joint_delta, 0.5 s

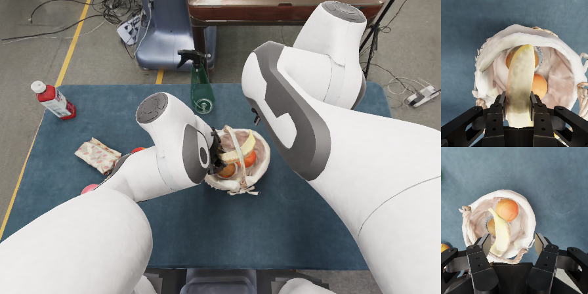R joints -29 -15 36 -134 22 116 -16, 443 -140 271, -9 19 -98, -57 -82 -11, 60. L joints 29 -16 -60 -148 -54 143 -129, 392 -13 180, 6 -36 -93, 99 10 3, 27. Camera 138 -35 852, 39 4 -92, 2 -100 -3

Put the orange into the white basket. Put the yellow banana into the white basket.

R500500500499500500500499 L490629544516386506694473
